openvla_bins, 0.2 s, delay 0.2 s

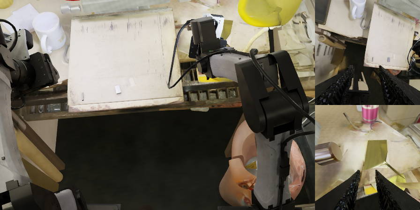R 157 -194 1007, 15 -39 91, 98 16 -10, 36. L -258 -59 736, 14 0 99, 93 -34 -13, 58. Camera 854, -2 -46 -89

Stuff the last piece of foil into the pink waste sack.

128 128 128 129 128 128 96 128 128 128 128 128 128 162
